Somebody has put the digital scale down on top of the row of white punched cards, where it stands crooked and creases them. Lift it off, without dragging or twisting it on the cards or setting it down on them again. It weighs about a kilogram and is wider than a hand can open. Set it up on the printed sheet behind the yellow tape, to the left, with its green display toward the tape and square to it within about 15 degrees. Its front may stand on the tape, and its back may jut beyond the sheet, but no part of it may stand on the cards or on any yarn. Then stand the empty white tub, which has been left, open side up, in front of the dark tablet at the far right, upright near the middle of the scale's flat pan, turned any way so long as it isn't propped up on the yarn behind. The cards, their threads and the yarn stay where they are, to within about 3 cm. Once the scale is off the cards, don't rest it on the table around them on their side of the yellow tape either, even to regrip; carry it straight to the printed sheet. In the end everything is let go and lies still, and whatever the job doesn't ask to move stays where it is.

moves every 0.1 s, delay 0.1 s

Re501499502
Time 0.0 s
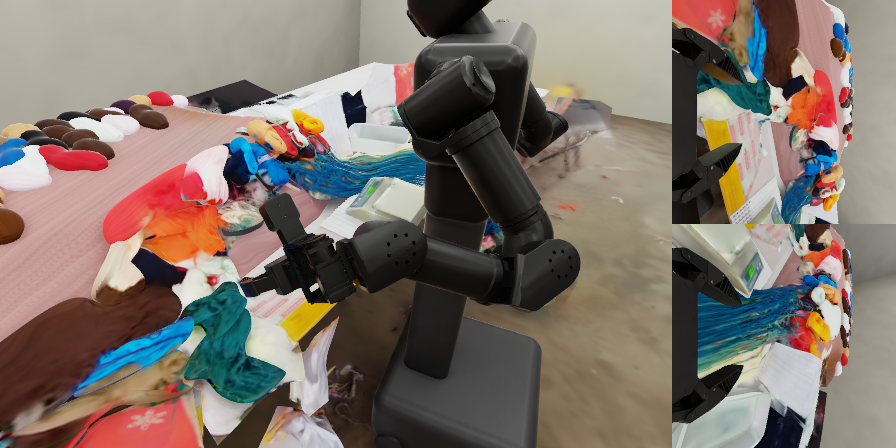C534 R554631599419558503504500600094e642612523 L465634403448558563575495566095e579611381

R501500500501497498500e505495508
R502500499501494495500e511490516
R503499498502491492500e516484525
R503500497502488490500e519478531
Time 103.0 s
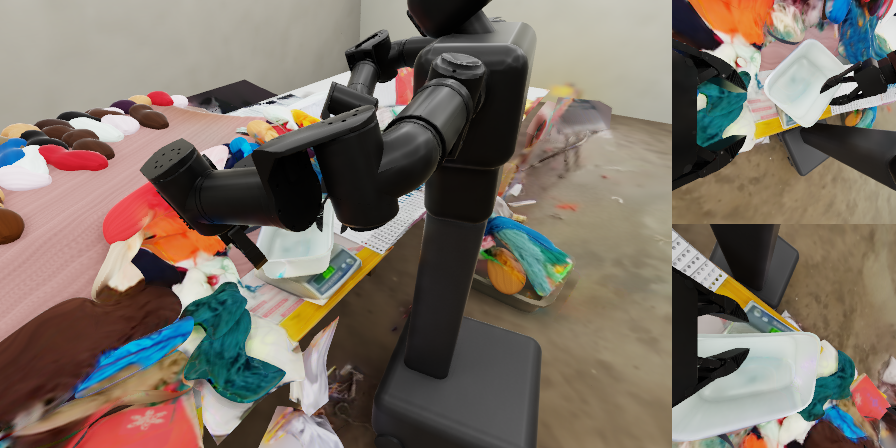C534 R497658471489591461401490504046e533569563 L458637417529591530564504423080e506558355

L500500499500500500510
hold
hold
hold
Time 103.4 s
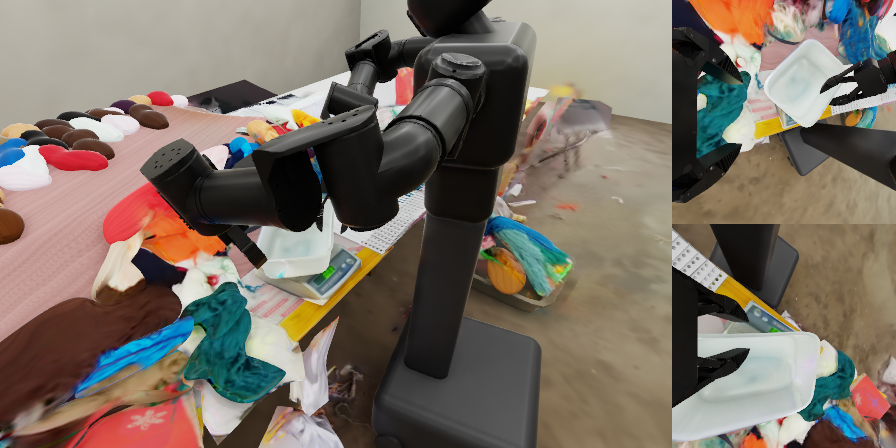C534 R497658471489591461401490504046e533569563 L458637417529591530564504423095e506558355

hold
R501495503
R501489505
R501486507
R501485506
R502486506
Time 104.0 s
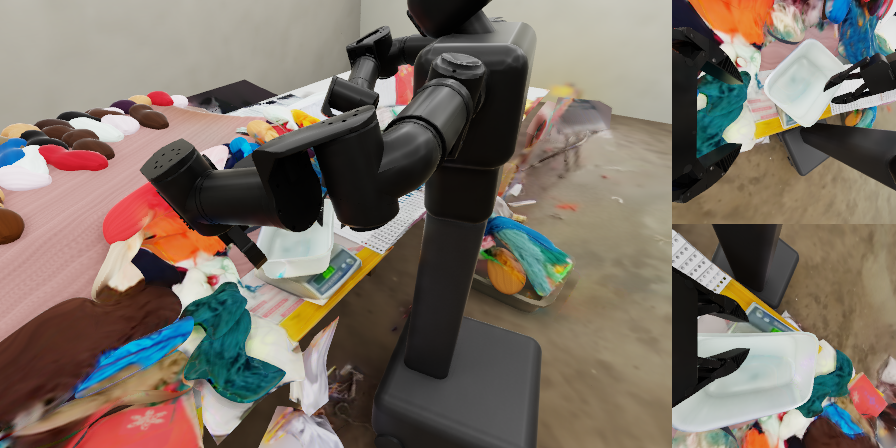C534 R497654472489591461401490504046e534567565 L458637417529591530564504423095e506558355

R502486506
R502486507
R501488505
R501490505
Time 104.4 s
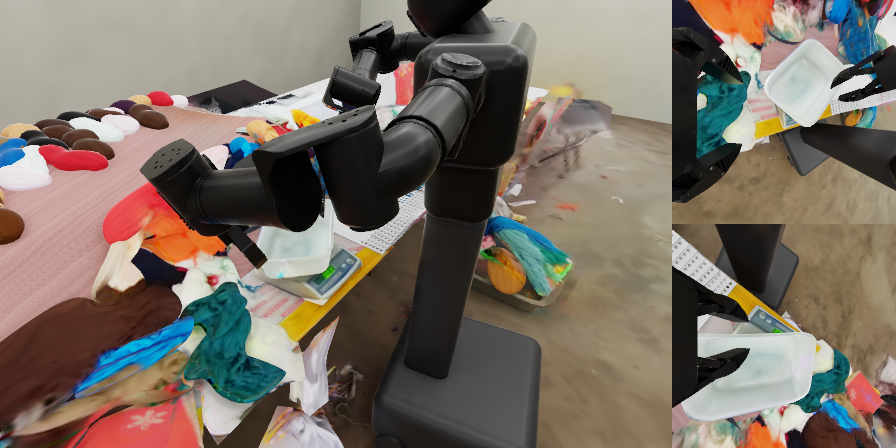C534 R498649475489591461401490504046e535563567 L458637417529591530564504423095e506558355

R502490505
R501490505
R501491504
R501493504
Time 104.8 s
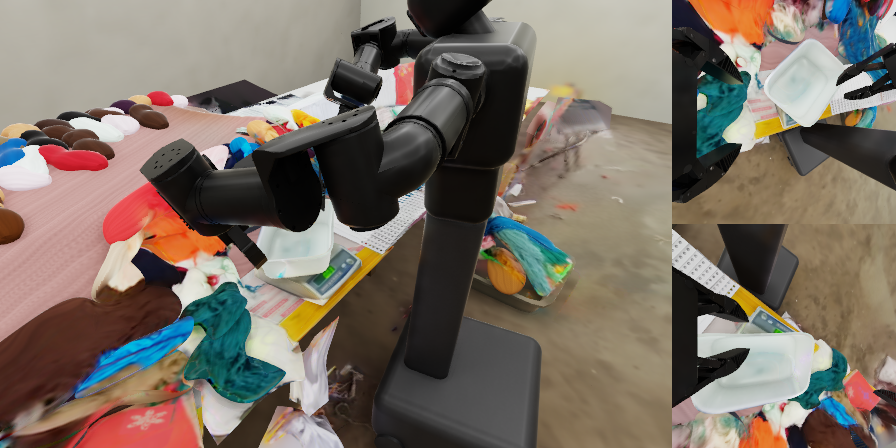C534 R498645476489591461401490504046e536561569 L458637417529591530564504423095e506558355

R501493503
R501494503
R501494503
R501495503
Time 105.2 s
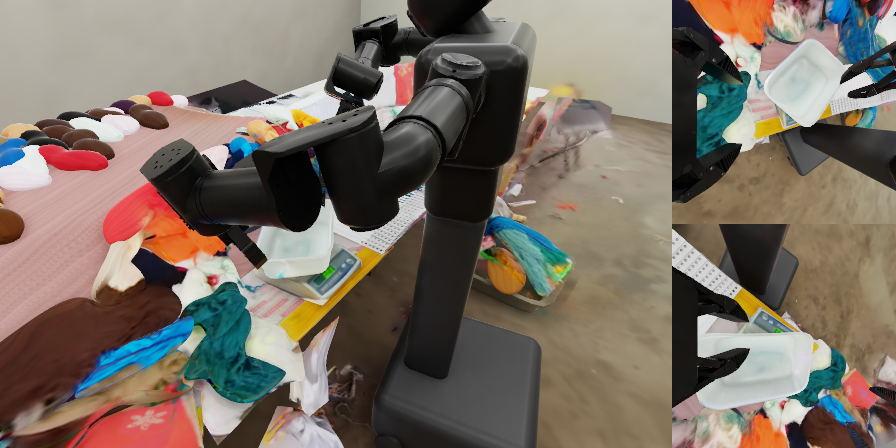C534 R498643477489591461401490504046e537559570 L458637417529591530564504423095e506558355

R501495503
R501496503
R501496503
R501496502
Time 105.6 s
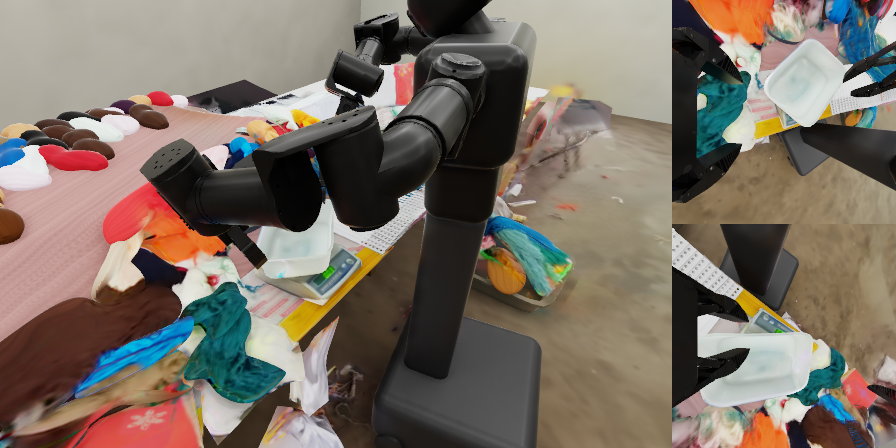C534 R498641478489591461401490504046e537558571 L458637417529591530564504423095e506558355

R501496502
R501496502
R501496503
R501496503
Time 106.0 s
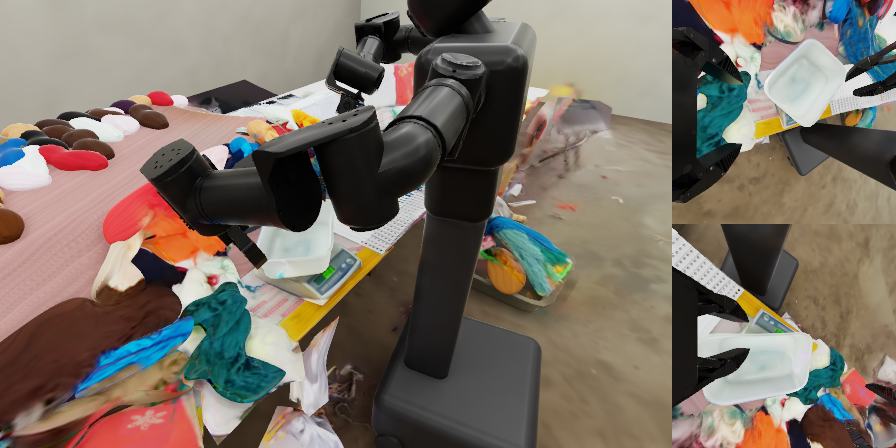C534 R499640478489591461401490504046e538557572 L458637417529591530564504423095e506558355

R501496502
R501496502
R501496502
R500498502
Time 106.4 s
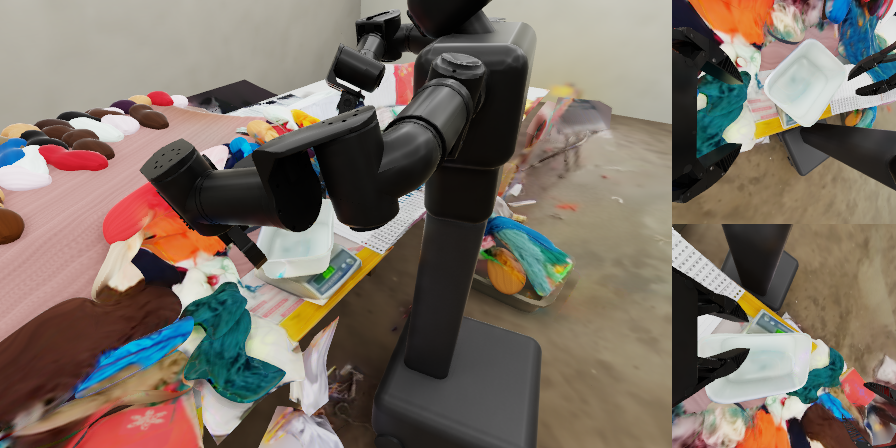C534 R499638479489591461401490504046e538557572 L458637417529591530564504423095e506558355

hold
hold
hold
hold
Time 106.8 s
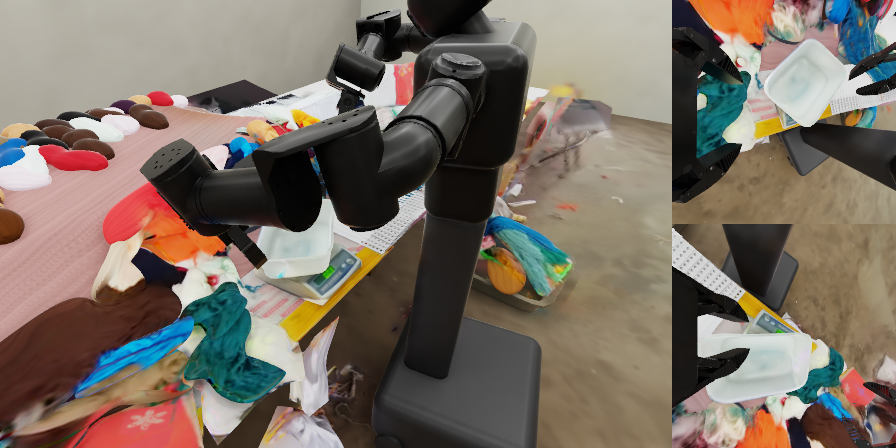C534 R499638479489591461401490504046e538556572 L458637417529591530564504423095e506558355

hold
hold
hold
hold
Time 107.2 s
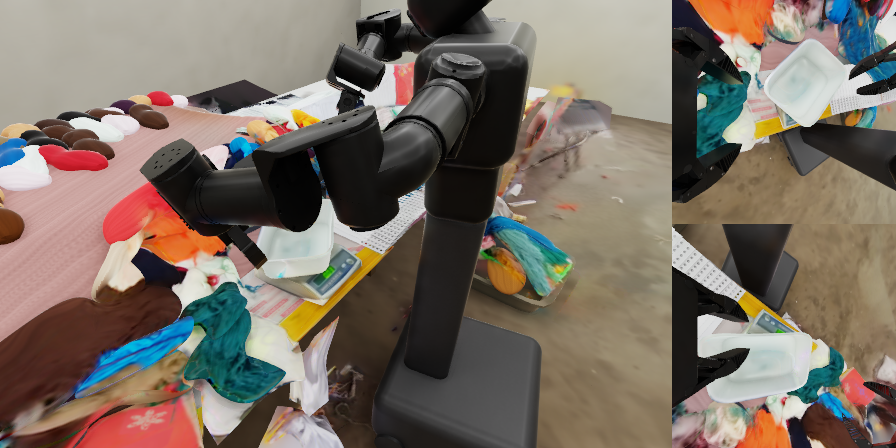C534 R499638479489591461401490504046e538556572 L458637417529591530564504423095e506558355

hold
hold
hold
hold
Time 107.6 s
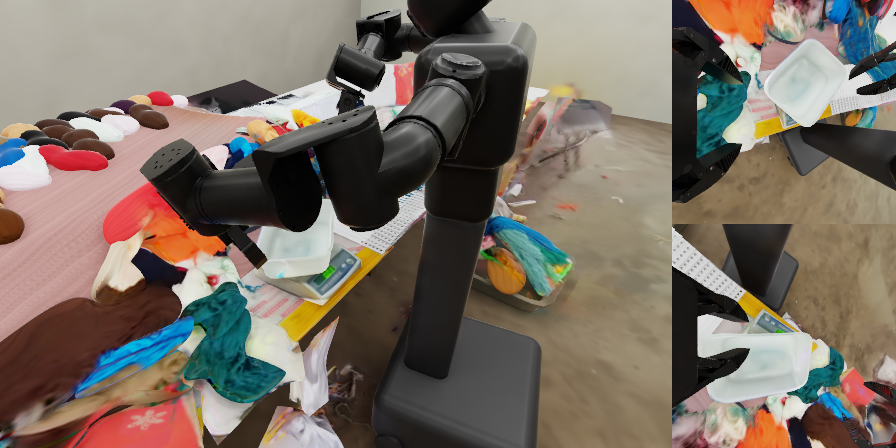C534 R499638479489591461401490504046e538556572 L458637417529591530564504423095e506558355

done
